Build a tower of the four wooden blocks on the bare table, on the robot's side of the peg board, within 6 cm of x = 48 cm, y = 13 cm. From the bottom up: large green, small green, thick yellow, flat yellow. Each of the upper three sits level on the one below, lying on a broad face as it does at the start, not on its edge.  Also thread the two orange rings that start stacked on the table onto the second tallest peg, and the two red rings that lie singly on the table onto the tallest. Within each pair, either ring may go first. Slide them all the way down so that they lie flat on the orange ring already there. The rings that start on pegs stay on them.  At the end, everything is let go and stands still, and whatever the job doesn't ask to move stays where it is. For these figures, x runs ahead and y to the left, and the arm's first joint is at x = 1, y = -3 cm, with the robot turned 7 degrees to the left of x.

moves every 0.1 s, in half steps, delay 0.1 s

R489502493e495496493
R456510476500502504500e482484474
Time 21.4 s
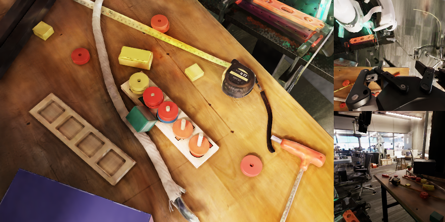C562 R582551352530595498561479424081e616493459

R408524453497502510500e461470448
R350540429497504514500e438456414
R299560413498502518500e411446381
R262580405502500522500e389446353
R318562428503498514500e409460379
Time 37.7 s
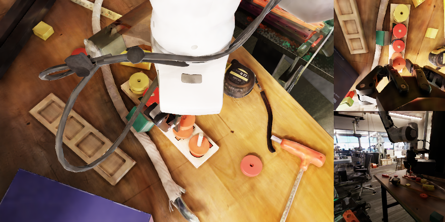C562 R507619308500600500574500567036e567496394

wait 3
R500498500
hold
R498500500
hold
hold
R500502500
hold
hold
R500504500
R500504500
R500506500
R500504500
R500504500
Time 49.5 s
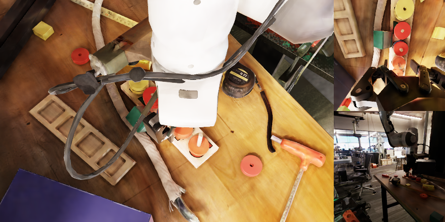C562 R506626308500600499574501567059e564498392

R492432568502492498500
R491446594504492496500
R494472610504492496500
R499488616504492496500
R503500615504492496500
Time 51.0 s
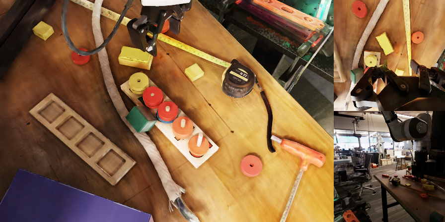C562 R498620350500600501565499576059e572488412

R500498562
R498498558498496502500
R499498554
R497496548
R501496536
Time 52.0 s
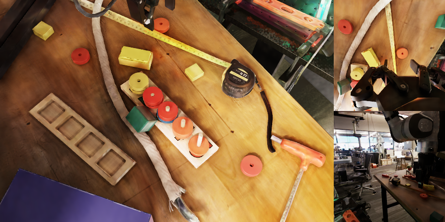C562 R497622366500600501562499578059e575486418

R498496526
R498494520
R499494512
R501492506
R502494504
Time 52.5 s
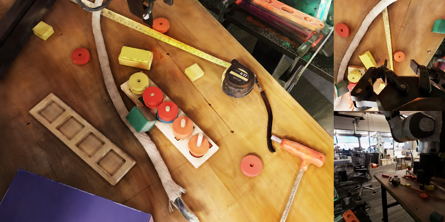C562 R496622369501600501561499579059e575486419

R502494504
R502494504
R502494504
R502494502
hold
hold
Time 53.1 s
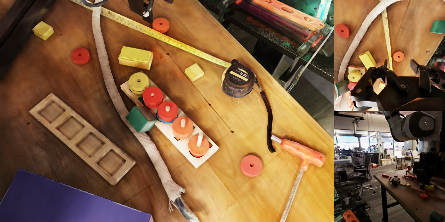C562 R496621369500600500561500579059e576485420

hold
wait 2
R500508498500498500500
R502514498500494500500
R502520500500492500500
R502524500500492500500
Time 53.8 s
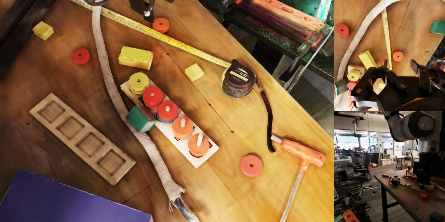C562 R497621370500600500560500580059e576485420

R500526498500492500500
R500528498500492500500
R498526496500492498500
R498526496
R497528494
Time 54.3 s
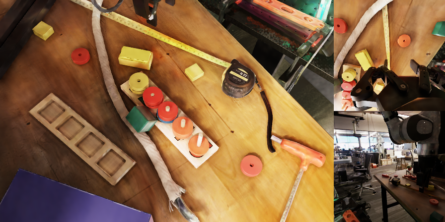C562 R498624370500600500556500583059e575486419

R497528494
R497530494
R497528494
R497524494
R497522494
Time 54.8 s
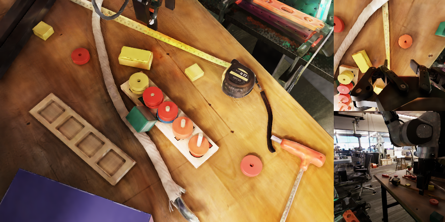C562 R498628370500600500555500584059e573486418

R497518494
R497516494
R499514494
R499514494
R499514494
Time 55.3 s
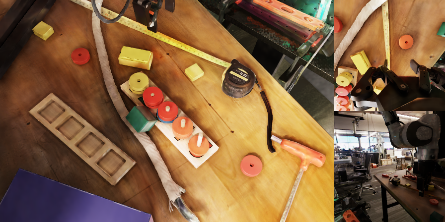C562 R497629371500600500555500584059e572487417

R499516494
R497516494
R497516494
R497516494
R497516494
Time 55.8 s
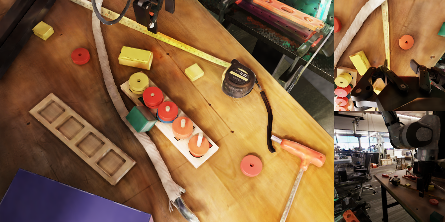C562 R497630371500600500555500584059e572487416

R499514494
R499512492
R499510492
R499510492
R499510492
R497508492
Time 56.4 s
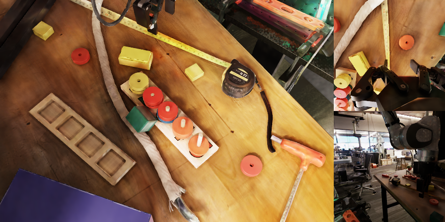C562 R497631371500600500555500583059e571487416

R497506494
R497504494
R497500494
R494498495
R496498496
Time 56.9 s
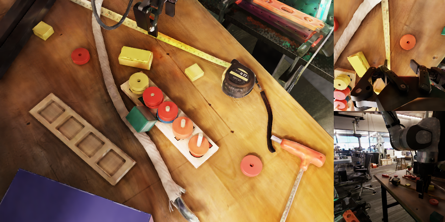C562 R497632370500600500555500583059e570488415

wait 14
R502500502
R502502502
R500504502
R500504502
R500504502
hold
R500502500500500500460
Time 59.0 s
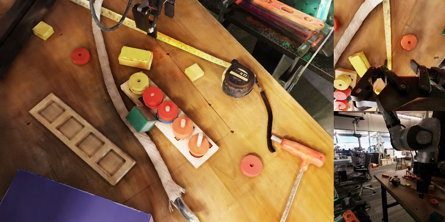C562 R497632370501600500555500583059e570488414

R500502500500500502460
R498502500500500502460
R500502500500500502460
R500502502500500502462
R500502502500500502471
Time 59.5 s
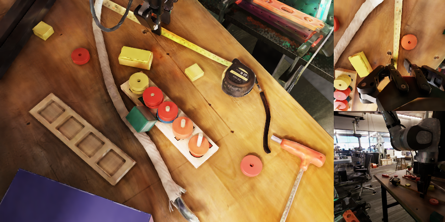C562 R497632370501600500555500583024e570488414

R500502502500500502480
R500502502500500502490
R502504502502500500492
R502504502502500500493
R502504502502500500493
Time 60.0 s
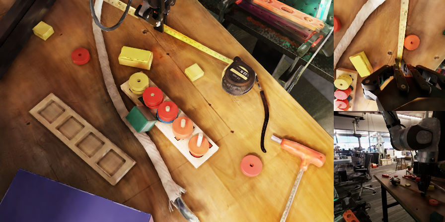C562 R497632369500600499555500583007e570488415

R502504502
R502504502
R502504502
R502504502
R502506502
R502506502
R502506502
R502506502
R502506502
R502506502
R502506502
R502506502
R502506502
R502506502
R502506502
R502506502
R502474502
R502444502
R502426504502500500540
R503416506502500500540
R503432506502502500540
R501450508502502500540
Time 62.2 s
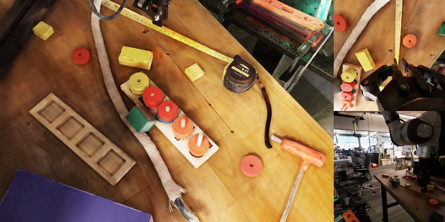C562 R497625369500600499555501584019e574486418

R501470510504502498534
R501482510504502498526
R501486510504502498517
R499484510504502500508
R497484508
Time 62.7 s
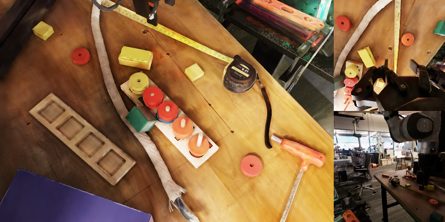C562 R498622369500600499555501584057e576485420

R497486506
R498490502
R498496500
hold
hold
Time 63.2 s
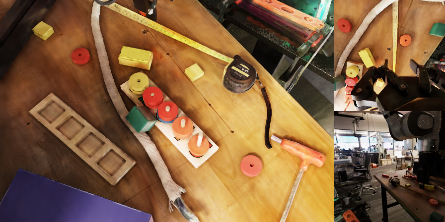C562 R497620370500600500555500583057e577485421

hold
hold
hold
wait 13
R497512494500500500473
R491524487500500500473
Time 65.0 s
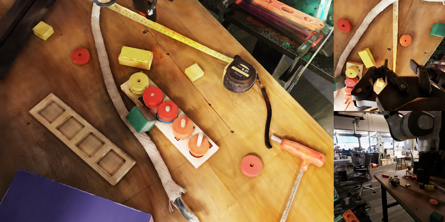C562 R497620370500600500555500583056e577485420

R490536483500500500476
R486546481500500500485
R487550485498502500494
R491552487
R493540489
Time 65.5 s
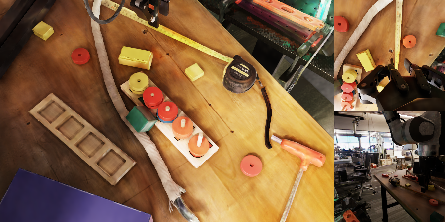C562 R496626369501600502555498584030e573487417

R497530490
R497518488
R497512488
R497508486494502501500
R497506486494502501500
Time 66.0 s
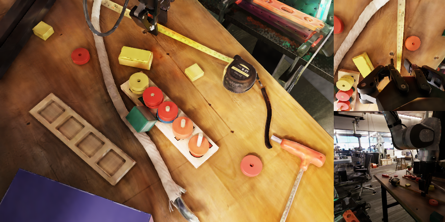C562 R496631369501600503555497583030e569488413

R496506482
R494504479
R492504477
R490504475
R490504475
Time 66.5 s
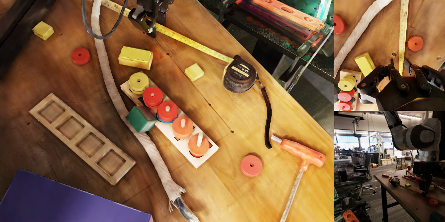C562 R494632367500600502555498584030e568489412

R492504475
R492502475
R492502475
R494502477
R496502480
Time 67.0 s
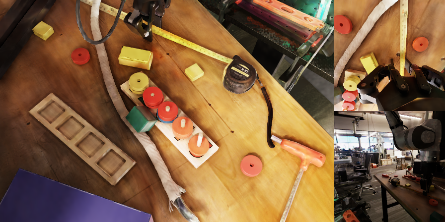C562 R493632365500600502554499584030e567489411

R498502482
R500502482
R502502484
R503502486
R503500488
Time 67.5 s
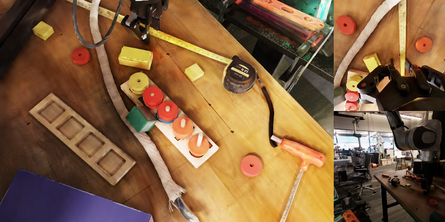C562 R491632363499600502554499584030e566490410

R505500490
R503500492
R503500494
hold
hold
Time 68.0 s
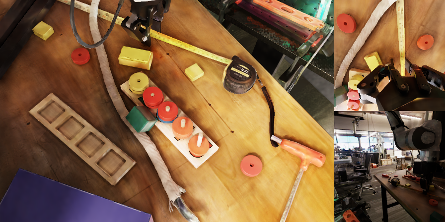C562 R492632362500600500556500583030e566490410

hold
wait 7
R503500508
R507500515
R512500521
R518500524
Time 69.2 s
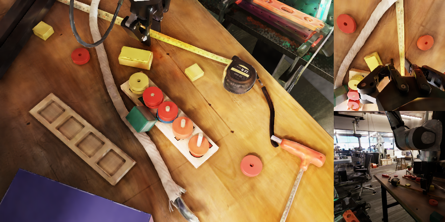C562 R492632362501600500556500583030e566490410

R520500522
R520498522
R522494522
R522492522
R522492522
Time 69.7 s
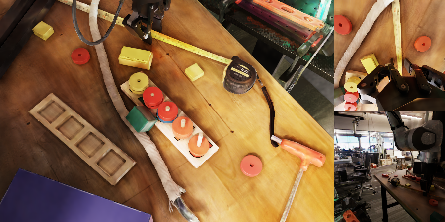C562 R493633364501600500556499583030e566490411

R522492522
R520494520
R518492520
R518492518
R518492518
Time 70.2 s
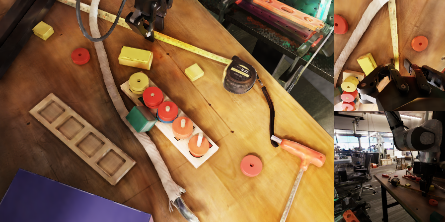C562 R494633366501600500556499583030e567489411

R516492518
R515492515
R515492515
R515492515
R515492515
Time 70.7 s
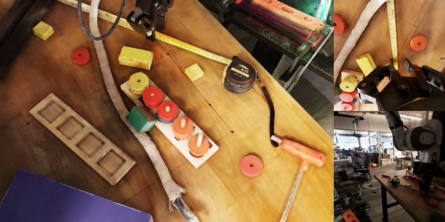C562 R494633366501600500556499583030e567489412

R513492513
R509494511
R503496506
hold
hold
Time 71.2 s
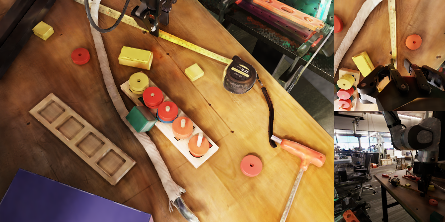C562 R496632368501600499556500583030e569488414

R496504498
R496504498
R496504498
R496504496
R498504496
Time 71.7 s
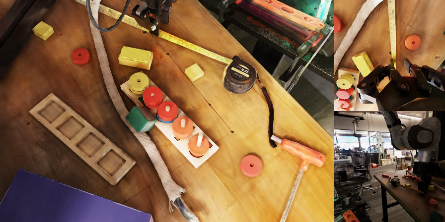C562 R496632368500600500555500583030e570488414

R498504496
R496504498
R496504498
R496502498
R496502498
hold
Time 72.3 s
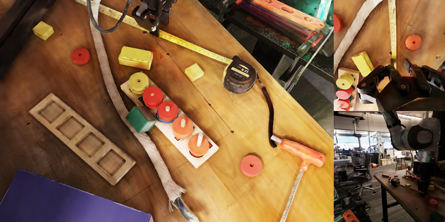C562 R496632368500600500555500583030e569488414

hold
hold
hold
hold
hold
hold
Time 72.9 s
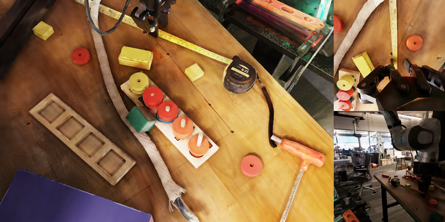C562 R496632368500600500556500583030e569488413

hold
R500482498500502500529
R500466498500506500529
R500450500500522500527
R506436505500536498518
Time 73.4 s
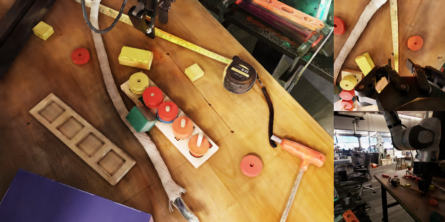C562 R495631367499600500558501582046e569488414

R506438517500544498509
R505442527500548498500
R502458542500552496500
R499472554500552496500
R502484546500538496500
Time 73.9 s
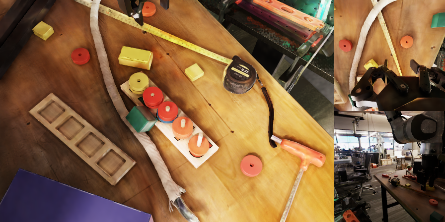C562 R492623369499600499579501562059e573486418

R504490547502532496500
R506492543502530496500
R508492543500528496500
R508492539500524498500
R511492535500520498500
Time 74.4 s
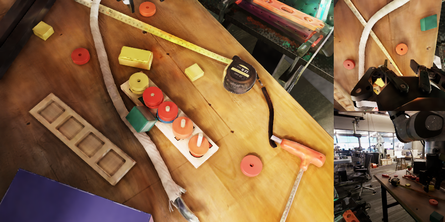C562 R490622376499600500590501543059e573486419

R513492533500518498500
R513490531500518498500
R513490531500518498500
R511490531498518498500
R513490527498512498500
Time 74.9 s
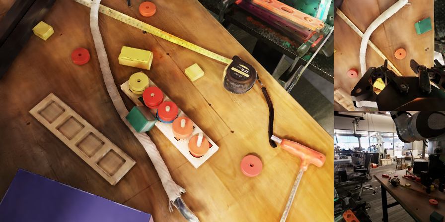C562 R488622379499600501595501532059e573486420

R516490522498506498500
R519492516
R521492512
R521492510
R519492510
